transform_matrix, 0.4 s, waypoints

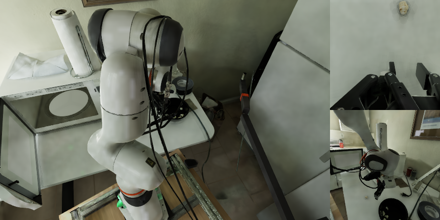R 334 -264 72, -9 20 -97, 94 33 -2, 37. Camera -275 27 862, 58 -34 -74, -51 -86 0
matrix: -0.314 0.945 -0.095 0.334 0.923 0.327 0.203 -0.264 0.223 -0.024 -0.975 0.072; gripper: 0.037

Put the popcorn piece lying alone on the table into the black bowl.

matrix: -0.197 0.978 -0.072 0.334 0.938 0.210 0.275 -0.211 0.284 -0.014 -0.959 0.071
